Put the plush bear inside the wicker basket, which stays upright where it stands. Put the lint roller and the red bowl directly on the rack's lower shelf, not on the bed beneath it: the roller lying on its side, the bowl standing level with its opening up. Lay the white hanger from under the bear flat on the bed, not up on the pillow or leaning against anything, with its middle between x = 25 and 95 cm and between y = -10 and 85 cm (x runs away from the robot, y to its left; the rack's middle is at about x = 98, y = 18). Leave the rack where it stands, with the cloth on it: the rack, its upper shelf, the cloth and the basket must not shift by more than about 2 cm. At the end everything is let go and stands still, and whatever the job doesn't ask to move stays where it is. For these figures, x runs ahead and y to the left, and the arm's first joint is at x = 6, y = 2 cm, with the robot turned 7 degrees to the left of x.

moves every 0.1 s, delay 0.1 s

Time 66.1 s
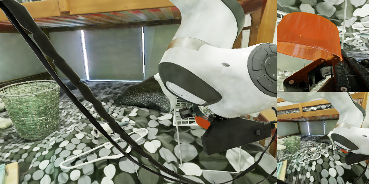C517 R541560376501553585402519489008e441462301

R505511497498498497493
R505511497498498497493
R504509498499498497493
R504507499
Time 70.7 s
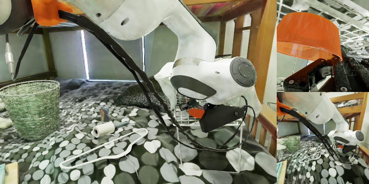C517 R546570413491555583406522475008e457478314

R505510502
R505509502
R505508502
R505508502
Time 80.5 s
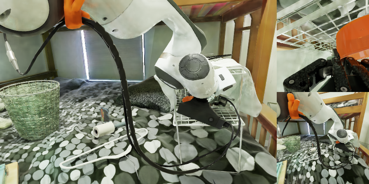C517 R570568416544555571422484560007e457478324

R502506510503498499494
R503506510503498499494
R503505509503499499494
R505506509503499499494
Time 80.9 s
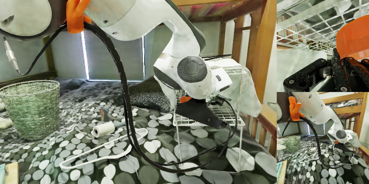C517 R569568418542554573420484558007e458479323

R506507508
R507507507
R508507506
R510506505
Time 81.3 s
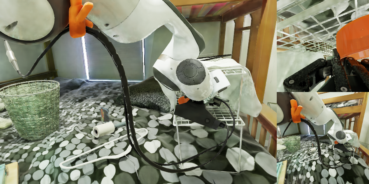C517 R567569420541553574419484557007e459480323

R511506504
R511505504
R511504504
R511503504
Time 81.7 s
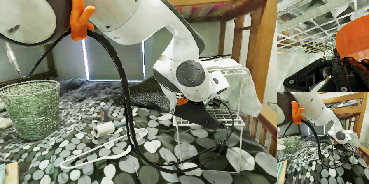C517 R567570421541553574419484556007e459480323

R511503503
R511503503
R510503503
R507503503501501500522
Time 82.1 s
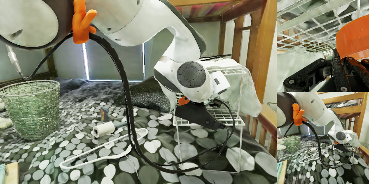C517 R568570421541553574419484557007e460481323

R504502503501500500522
R501501502500500500520
R500500501500500500511
hold
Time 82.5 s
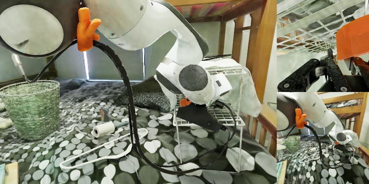C517 R570571421542551575420483557027e461484323

hold
hold
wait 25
R495492492
R490484483
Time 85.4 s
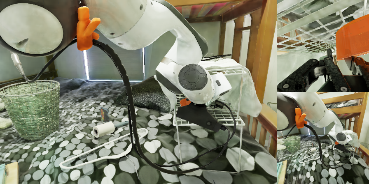C517 R570571421542552575420483557029e460483323

R484477472
R479473465
R480478471
R477484470
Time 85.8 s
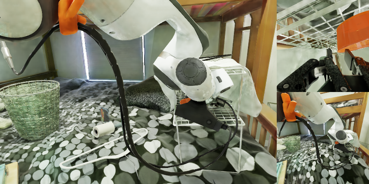C517 R567566413543552574421483559029e457477318

R475489469
R473491465
R477491471
R477490470
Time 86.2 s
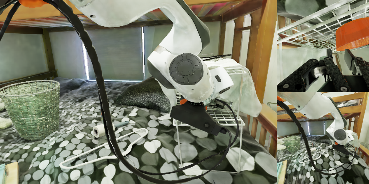C517 R561564402543553573421483559029e451470311

R476489470501498499500
R474488468
R479487476
R475489477497497501507
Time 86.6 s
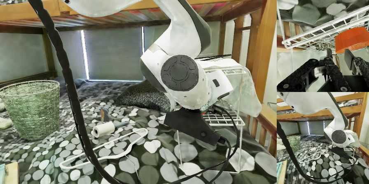C517 R556564392543553573421483559029e446466306

R470491479494496504507
R469491481492495505500
R465493479489495508506
R462495477487496510506
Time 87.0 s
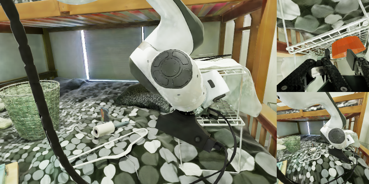C517 R547565383539559571420483558036e438458307

R465495480487496510500
R461497483486497511506
R458499487485497513506
R463499492487497512505
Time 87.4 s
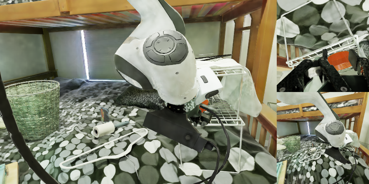C517 R537567375530572563420483558046e429451313

R462500501487497512505
R460502509486497513505
R465502512488497512505
R465502520488497511500
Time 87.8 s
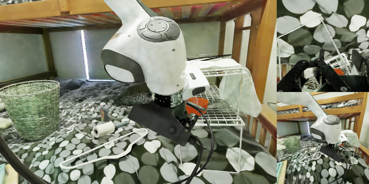C517 R524570373518583553421480558053e422447320

R466503525487497511500
R470503526488498510500
R470504530488499509506
R470504533488499508506
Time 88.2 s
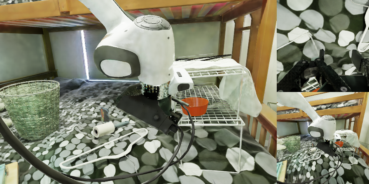C517 R513574379507591542422479559054e419445324

R474504531488499506505
R474504532488500505500
R473505533487501504500
R476504531488501503500
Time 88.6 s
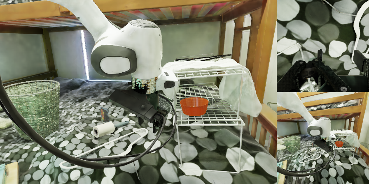C517 R504577387501595530424481562059e418445328

R475505533488502501506
R474506534488502499506
R477506532489502499500
R476506534490502496500
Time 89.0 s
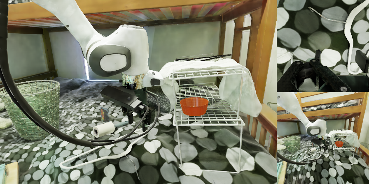C517 R495581394499599517425488565065e417445331

R475507535490503494500
R478507534492503494500
R476507537494502492506
R476508539495502490506
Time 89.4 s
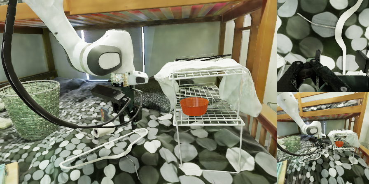C517 R485583401504600505427499568066e416445335

R478508536497501491500
R475508539499501490500
R474509540500500489500
R477508538501500490500
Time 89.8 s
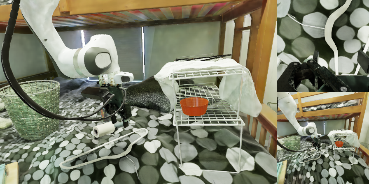C517 R478586408512599499428509569072e415446338

R474509540503499490505
R473509542505498490505
R475509539505498492500
R472510540507498493500
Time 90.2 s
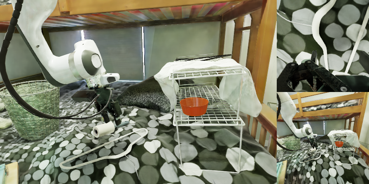C517 R470588416523597498430518569077e414446342

R471510542508497493500
R473510539508497494500
R470511541508496495506
R469512543509496495506
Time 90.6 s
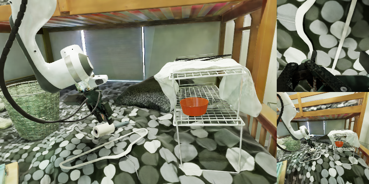C517 R460591424532595503430521568078e414447346

R472511541509496496505
R472511544509496497500
R473511544509496497500
R474511544509496498500
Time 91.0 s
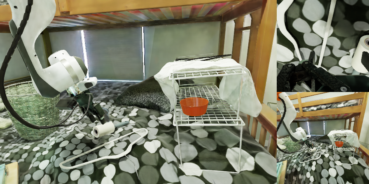C517 R450594431537592511429521567083e414449350

R482509537507497499500
R485509534506497500506
R488508532505497499506
R488508530505497499500
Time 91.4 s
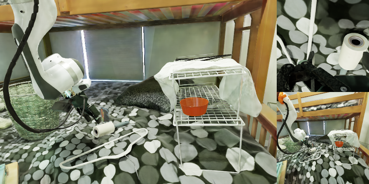C517 R444596437538591516427518566087e415451353

R489508529504498499500
R491507527504498499500
R493506526503498499500
R494506524503498499500
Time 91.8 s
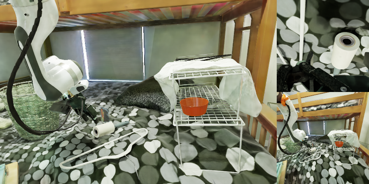C517 R441597441538591519426517565089e416452355

R494505524503498499500
R494505523503498498500
R495505522502499498500
R497504520
